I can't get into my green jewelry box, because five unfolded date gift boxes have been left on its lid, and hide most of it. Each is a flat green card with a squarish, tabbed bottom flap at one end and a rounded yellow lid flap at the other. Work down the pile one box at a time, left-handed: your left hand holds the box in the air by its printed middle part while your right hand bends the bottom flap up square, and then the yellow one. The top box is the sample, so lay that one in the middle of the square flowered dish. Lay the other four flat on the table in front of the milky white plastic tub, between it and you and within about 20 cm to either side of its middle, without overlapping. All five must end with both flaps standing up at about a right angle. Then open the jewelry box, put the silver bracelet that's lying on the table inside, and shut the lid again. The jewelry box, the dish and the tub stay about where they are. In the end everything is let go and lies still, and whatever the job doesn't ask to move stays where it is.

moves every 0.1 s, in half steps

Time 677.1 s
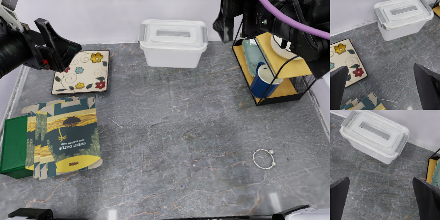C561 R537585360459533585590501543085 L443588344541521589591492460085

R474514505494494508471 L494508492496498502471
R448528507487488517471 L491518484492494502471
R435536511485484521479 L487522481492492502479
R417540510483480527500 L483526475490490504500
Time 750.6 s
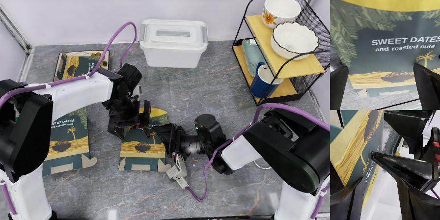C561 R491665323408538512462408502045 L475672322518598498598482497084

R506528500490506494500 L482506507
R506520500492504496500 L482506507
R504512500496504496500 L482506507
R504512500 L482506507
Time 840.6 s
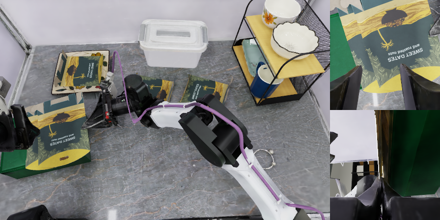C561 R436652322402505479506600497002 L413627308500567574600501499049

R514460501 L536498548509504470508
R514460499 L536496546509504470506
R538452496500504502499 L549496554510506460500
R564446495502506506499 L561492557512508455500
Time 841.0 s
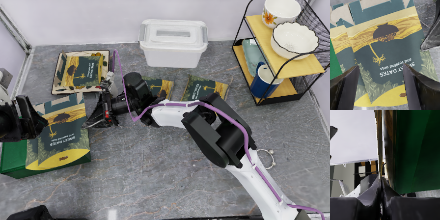C561 R437650321403508479510599493002 L416627314507565576600491499055

R558448499504506508499 L554490545512508463500
R568446509507508512499 L554494539510508462500
R576450510509508514499 L552496535508508462500
R590452500509508514499 L556500535504510458500
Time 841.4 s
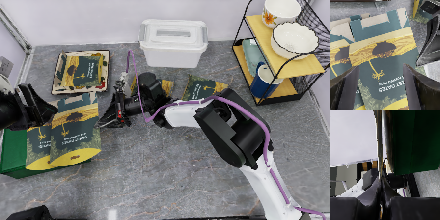C561 R449648321402510484512599490002 L423624322520557580596474494055

R596440501511508517499 L560506533502512456500
R598436501513508519499 L563508529500514456500
R596438497513508519499 L563506525500514456500
R594438495513506519499 L565510519496516456500
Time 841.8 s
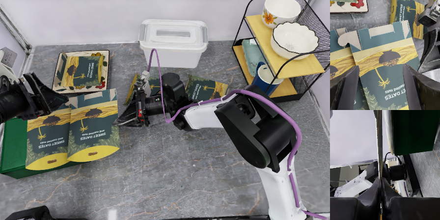C561 R463645322401510491511599489002 L430622328533550580590458489055

R594440493513506519499 L563514515494516456500
R592442492513504519499 L564514511492516456500
R595440491515506517499 L564514507492518456500
R595436489515504517499 L564512503490520457500
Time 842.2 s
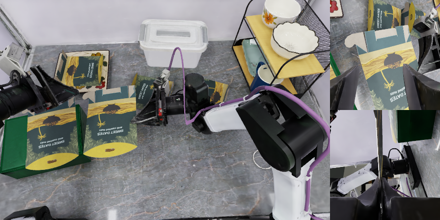C561 R477642322400507498507599488002 L438621333546543577580442485055

R593436486513504515499 L560512501490520457500
R591430488513504515499 L560512495488520459500
R589432486513504515499 L559514491486522459500
R587436484511502513499 L559512489486522461500
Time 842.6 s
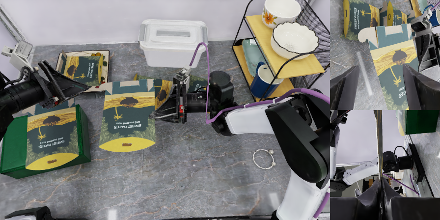C561 R490635323400504504503599490002 L445620335559536572568429481055

R587436482512502511499 L557514485484524461500
R587438482510502510499 L555514481482524461500
R587440480508502508499 L553514477482524463500
R561460479504500506499 L557514471478528461500
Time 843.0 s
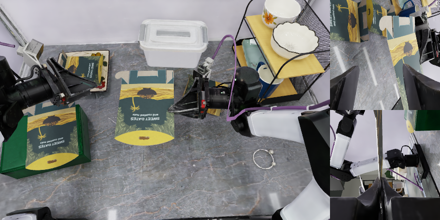C561 R503626323400500509499600494002 L451620336570530565554418479055

R533478480502496504499 L562514467474534459500
R511494479500494502499 L564514461470538456500
R505502480498494502499 L560516455468540456500
R505502482498494502499 L557514447468542458500
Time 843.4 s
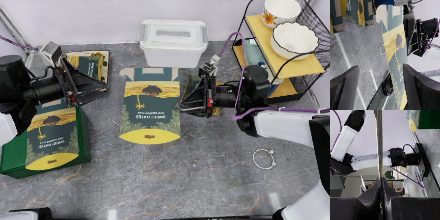C561 R505624322400499509499600494002 L460620334584522551535408482055

R505500482500494502499 L551512440466542460500
R503498486 L547514436466544464500
R502494492 L541516432464546466500
R502494496506500502499 L541516434465548472500
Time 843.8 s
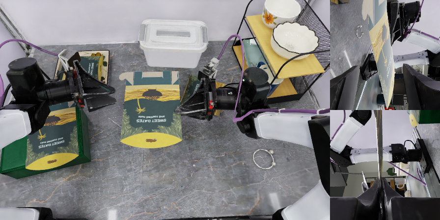C561 R506624321400499506499600493002 L466621330594512532516402490055

R500496498 L539516438469546476500
L531512445475538483500
R500496502 L526506457483530485500
R500496502 L520504465488524489500
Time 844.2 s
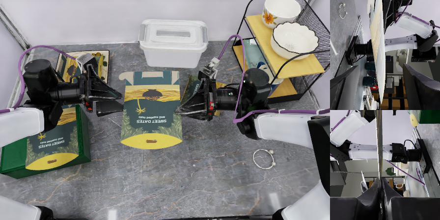C561 R506624320400498506498600494002 L472621326599506516507400496055

L519508471490520492500
L517510473490518494500
L515510477490518496500
L515510479490516496500
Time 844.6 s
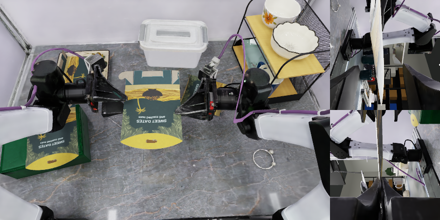C561 R506624320400498506498600495002 L475621324600503508504400497055

L515508481492516496500
L509506484494512496500
L503504486496508498500
L499500488496506500500
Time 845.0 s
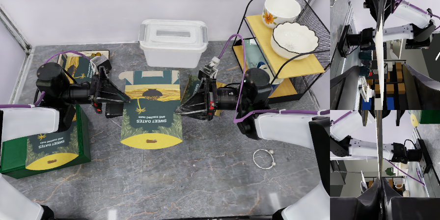C561 R506624320400498506498600495002 L477622324600501504502400498055

L497502488496504500500
L496504490494504500500
L496504490494504500500
L496506490494504502500
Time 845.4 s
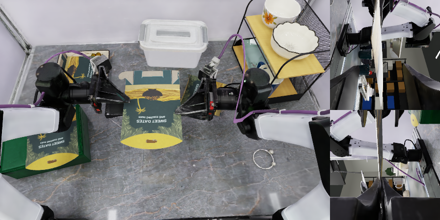C561 R506624320400498506498600495002 L477621323600501503501400498055

L498506492494502502500
L498508494
L498504496
L498502496
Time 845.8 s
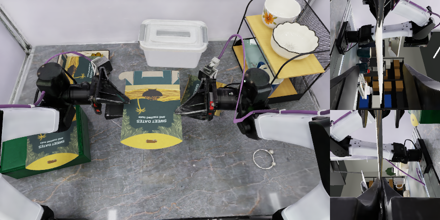C561 R506624320400498506498600494002 L477622323600502502502400500055

L500502496
L500500496
hold
hold
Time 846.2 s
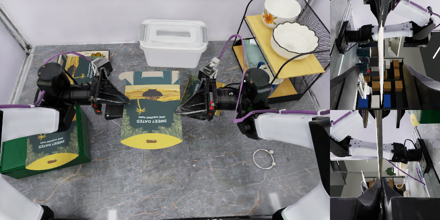C561 R506624320400498506498600494002 L477622323600502502502400501055

hold
hold
hold
hold
hold
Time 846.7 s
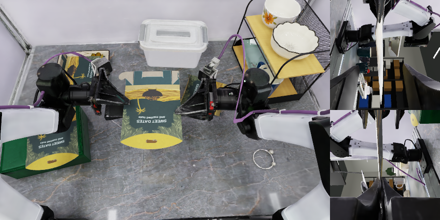C561 R506624320400498506498600494002 L477622322600502502502400501055

L502500500500500500460
L504500500500500500460
L504500502500500500460
L504500502500500500482
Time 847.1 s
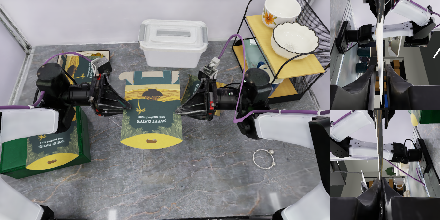C561 R506624320400498506498600494002 L477622322600502502502400501012

L504500502500500500488
hold
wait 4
R500500502500500500540
R500500502500500500540
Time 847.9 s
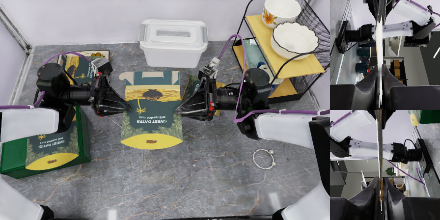C561 R506624320400498506498600494024 L477622322600502501502400500001

R500500508508498500540
R499500514514498501540 L496500506
R497498526528498499540 L494500508
R496498538540498500527 L496500506
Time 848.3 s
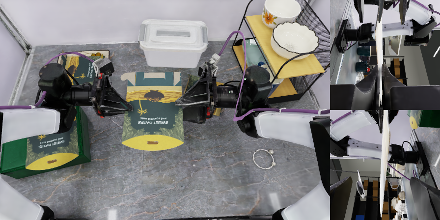C561 R505622322400497506498600503081 L478622321600502501502400500001

R496504546546496498506 L498500504
R498514550548496496500 L498500504
R500518548548496496500 L498500504
R500518546548494496500 L498500504
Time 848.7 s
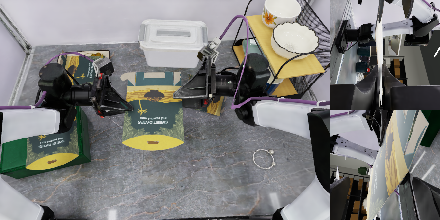C561 R504621329400496505498596529084 L478622321600502501502400500001

R500518544550494496500 L498500504
R500518546550494496500
R500518532536494498500
R503518530532494498500
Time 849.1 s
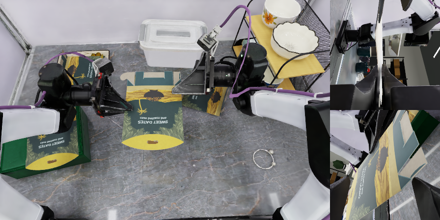C561 R504621335400496503498586551084 L477622322600502501502400500001

R503520526528494497500
R501516528528496497500
R503516522520496497500
R503518520516496497500
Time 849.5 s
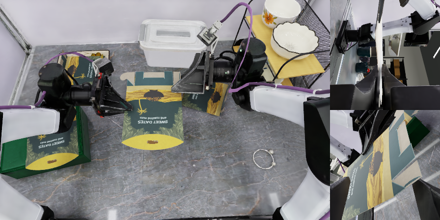C561 R503621338400496501498577563084 L477622322600502501502400501001

R503518522514496497500
R503518524516496497500
R501518524518496497500
R503520520514496497500
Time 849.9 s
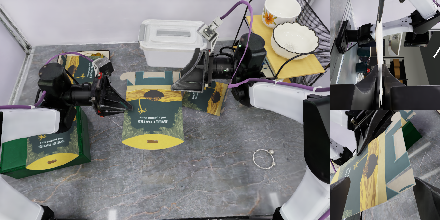C561 R503621341400497501498570571084 L477622322600502501502400500001

R503520516508496498500
R504520510
R504520508
R504516506
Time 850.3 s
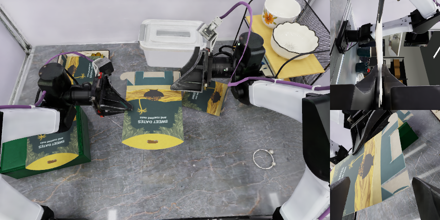C561 R503622342400497500498568573084 L477622322600502501502400500001

R504514506
R504514506
R504512504
R502508502
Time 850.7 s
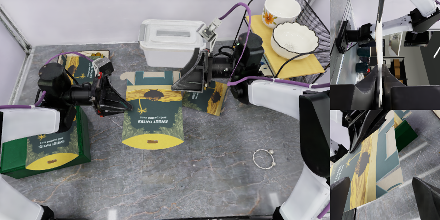C561 R503624343400497499498569572084 L477622322600502501502400500001

hold
hold
hold
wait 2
R500486492516500499500
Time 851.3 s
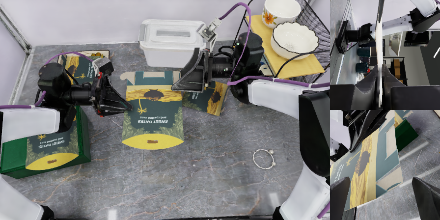C561 R504623343400497499497568573084 L477622322600502501502400500001

R499474486532500500500
R499464476546500498500
R500448468554500499500
R500444460560500499500
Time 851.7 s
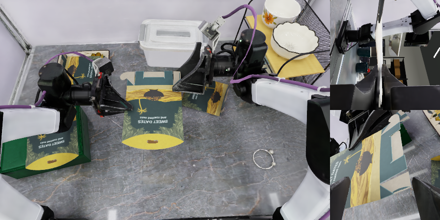C561 R504619342400498498497552585084 L477622322600502501502400500001

R500458456558500499500
R498480452550500498500
R494496450544500498500
R495502446540500498500
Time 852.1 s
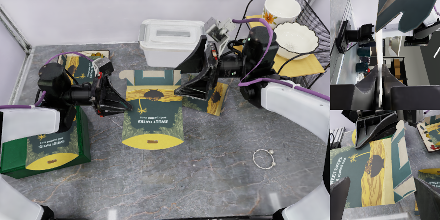C561 R505614337400498496496527596084 L477622322600502501502400500001

R495504444538502498500
R497504448534502500500
R496504452530502499500
R498506464522502499500
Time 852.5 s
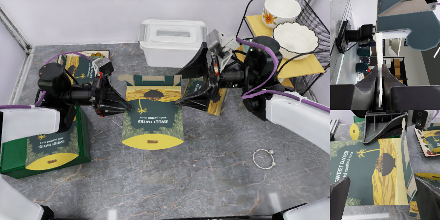C561 R505614331400499495495511599084 L477622322600502501502400500001

R497504474518504499500
R497502484510504498500
R497500488
R496498500
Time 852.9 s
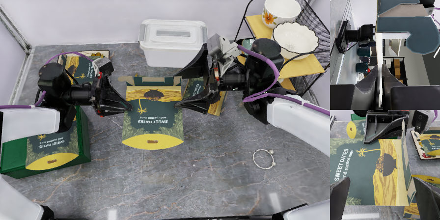C561 R505614330400499495495504600084 L477622322600502501502400500001

R498494510
R497480516504502500500
R495468522512502501500
R492468502520502499500
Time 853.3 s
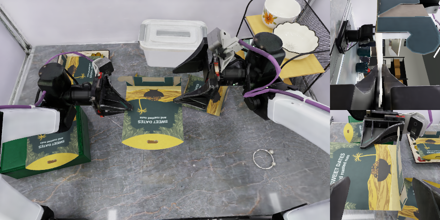C561 R504610332400499495495499600084 L477622322600502501502400500001

R493472484528502499500
R493486448532502498500
R492488420540502500500
R492498426528502499500
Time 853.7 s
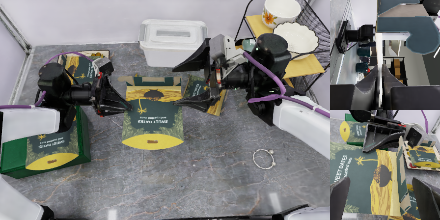C561 R503606326400499494494482598084 L477622322600502501502400500001

R492512426526504499500
R493524432526506499500
R495532436520506497500
R492520426526504499500
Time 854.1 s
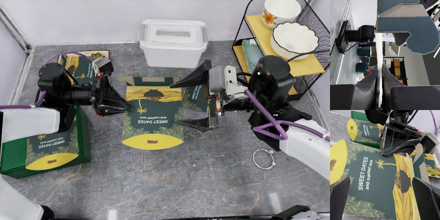C561 R502608316400500493494469595084 L477622322600502501502400500001

R494514426530506499500
R495524434522508499500
R495530436524508499500
R495538442524508499500
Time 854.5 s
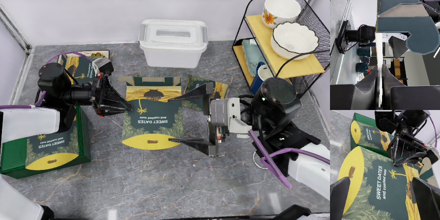C561 R501608305400500493494456589084 L477622322600502501502400500001

R490562449522508497500
R490568463520508499500
R492564494518510499500
R493558512514510501500
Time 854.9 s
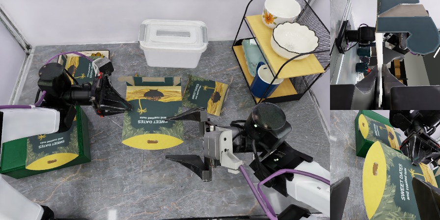C561 R499617299400502493493448585084 L477622322600502501502400500001

R495538528508508500500
R496526532502506502500
R501506528488506501500
R503488524478504503500
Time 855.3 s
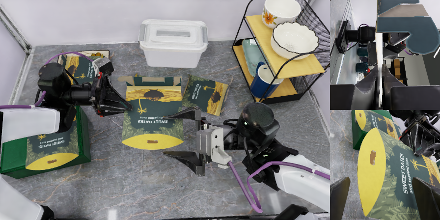C561 R498623303400503495494449586084 L477622322600502501502400500001

R503470520464504504500
R499464516454502504500
R499474512442500501500
R501484514436500499500
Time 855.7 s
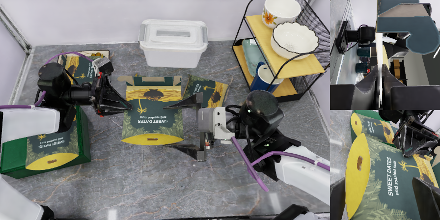C561 R498617307400500496497463593084 L477622322600502502502400501001

R501496516436500499500
R501502514440500497500
R502506510450500498500
R502504510458500498500
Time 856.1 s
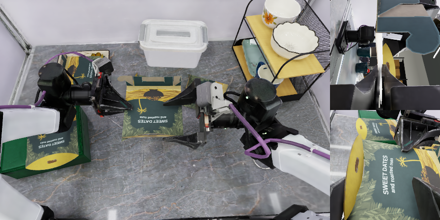C561 R498617310400500497497486599084 L477622322600502502502400501001

R502502510464500500500
R501504512466500500500
R501502512470500501500
R502498508480500501500
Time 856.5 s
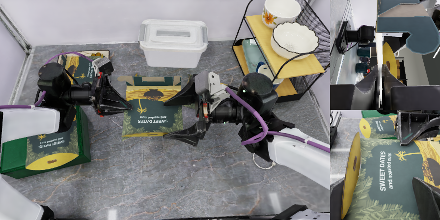C561 R498618312400501497497500600084 L477622322600502502502400501001

R500492504488500501500
R500490498494500502500
R500490498
R500494498
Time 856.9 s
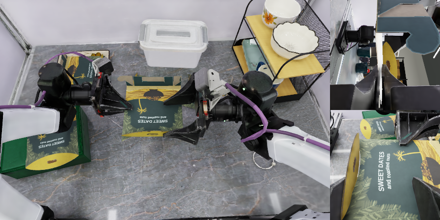C561 R498618313400500497497503600084 L477622322600502502502400501001

R500494498
R500494498
R500494498
R500494500
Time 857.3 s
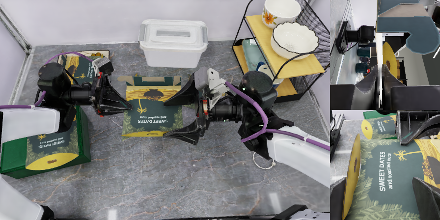C561 R498618312400500497497505600084 L477622322600502502502400501001

R500494500
R500494500
R500496500
hold
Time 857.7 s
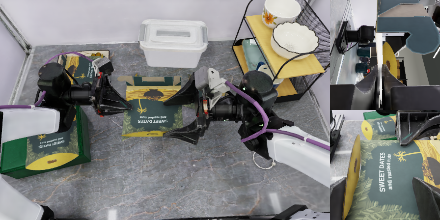C561 R498618312400500497497505600084 L477622322600502502502400501001

hold
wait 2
R502486494500500502500
R504474490
R509456486498500502500
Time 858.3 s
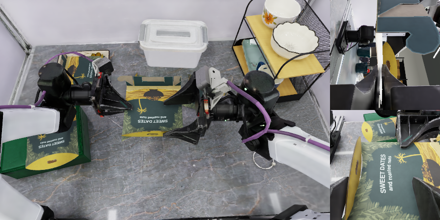C561 R498616312400499497497504600084 L477622322600502502502400501001

R515446487
R527438487494504498500 L502502498
R539438490490506496500 L506504496
R551444490482514491500 L526516491502500508499
